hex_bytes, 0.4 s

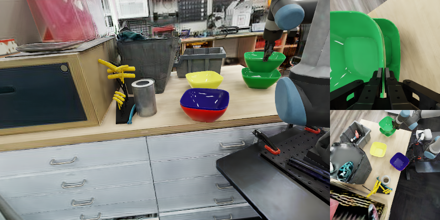R 496 210 852, 14 93 35, -36 37 -86, 3. Camera 397, -4 48 87, 100 8 0

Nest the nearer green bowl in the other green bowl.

80D88E8E87FB7EA7CFFF5
